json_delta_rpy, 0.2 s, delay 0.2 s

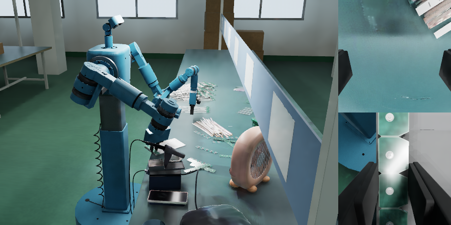R 256 -101 23, -22 27 -94, 76 65 1, 23. L 453 413 78, -4 1 -100, 0 -100 -1, 72. Camera 522 -1774 862, -10 93 -34, 99 11 0

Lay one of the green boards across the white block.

{"right": {"grip": 0.46}}
